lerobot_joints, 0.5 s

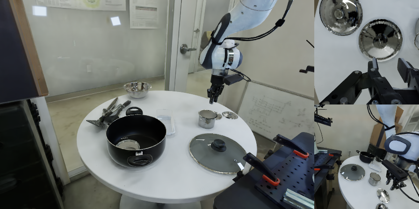R joints -3 46 -18 -105 24 149 -41, 593 -225 91, 1 -1 -100, -8 100 -1, 37. Camera 42 555 515, 73 -51 -45, -56 -83 3
{"j1.pos": -2.8, "j2.pos": 46.0, "j3.pos": -17.7, "j4.pos": -105.2, "j5.pos": 24.0, "j6.pos": 149.1, "j7.pos": -40.8, "grip.pos": 42}

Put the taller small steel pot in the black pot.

{"j1.pos": 9.5, "j2.pos": 40.7, "j3.pos": -23.4, "j4.pos": -114.1, "j5.pos": 29.7, "j6.pos": 149.2, "j7.pos": -12.7, "grip.pos": 41}
